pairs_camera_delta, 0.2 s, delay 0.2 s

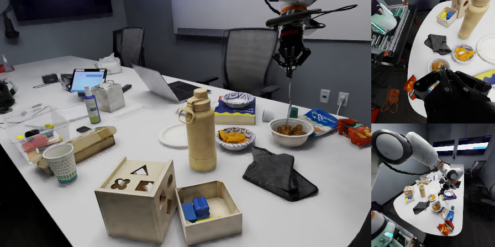R 358 -169 859, -12 98 -15, -79 0 62, 4. Camera 491, -9 -90 -43

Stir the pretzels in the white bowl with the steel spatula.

position x=-12 y=+31 z=-52 rotation rx=-0.5 ry=-1.2 rz=-0.2 grip=-4
